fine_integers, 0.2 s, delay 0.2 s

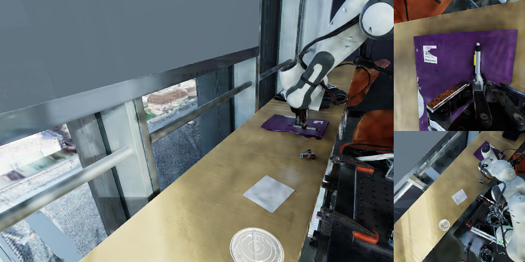R 531 -514 33, -19 -37 -91, -3 93 -37, 8. Camera 331 581 505, 57 -71 -41, -80 -60 -9
53113,-51382,3328,-61,-28974,5674,768

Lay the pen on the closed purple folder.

53047,-52570,4134,-531,-28896,6165,1837
